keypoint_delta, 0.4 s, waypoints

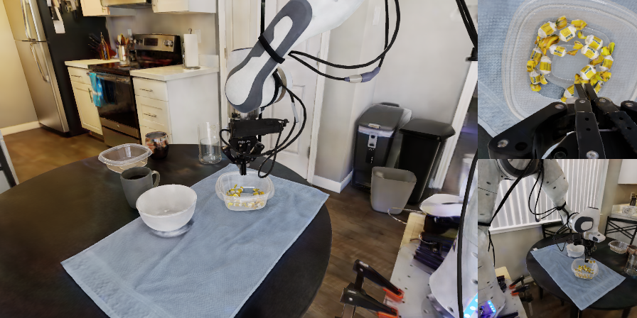R 7 397 788, -2 100 1, -96 -1 -29, 3. Camera 502, 0 41 91, 100 1 0

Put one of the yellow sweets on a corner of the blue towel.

R506478496500500495509501497
